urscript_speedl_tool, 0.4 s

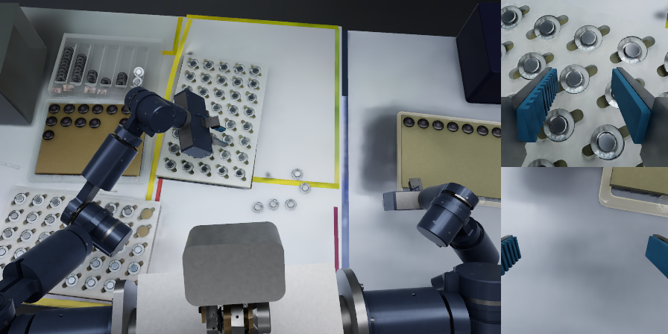R 396 1099 378, -2 96 29, 100 0 4, 91. L -76 1107 571, 56 82 13, 17 4 -98, 39. Camera 1155, 0 92 40, 100 0 0

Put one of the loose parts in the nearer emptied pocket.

speedl(in_tool([0.000, 0.000, 0.000, 0.00, 0.00, 0.00]), a=5) # right
rq_move(1) # right
speedl(in_tool([0.108, 0.382, 0.095, -0.80, 0.02, 1.02]), a=5) # left
rq_move(148) # left
